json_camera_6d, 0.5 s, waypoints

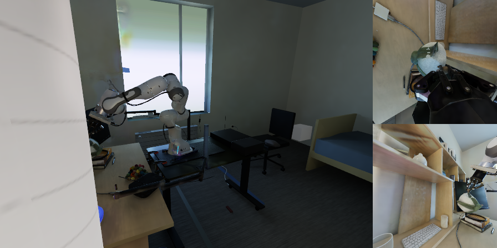R -671 70 1210, -51 86 6, -77 -42 -48, 21. Camera 784, 0 -96 -29
{"arm": {"position": [-0.671, 0.070, 1.210], "rotation": [0.382, 0.289, -0.878, -0.771, -0.424, -0.475], "gripper": 0.021}}

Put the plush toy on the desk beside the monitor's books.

{"arm": {"position": [-0.674, 0.206, 1.280], "rotation": [0.374, 0.270, -0.887, -0.821, -0.348, -0.452], "gripper": 0.000}}
